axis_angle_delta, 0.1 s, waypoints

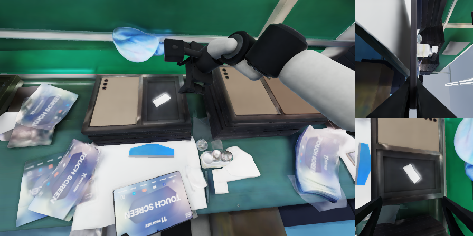R 595 18 309, 25 49 -83, 96 1 29, 89. L 170 201 36, 74 -66 -11, 9 -6 99, 6. Camera 291 76 624, 46 -10 -88, -6 -99 9

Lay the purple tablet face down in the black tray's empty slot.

right position: 0.0 0.0 0.0; rotation: 0.12 0.95 -0.29 0.1
left position: 0.2 0.2 1.9; rotation: -0.43 -0.68 -0.60 0.5; gripper: 0.0
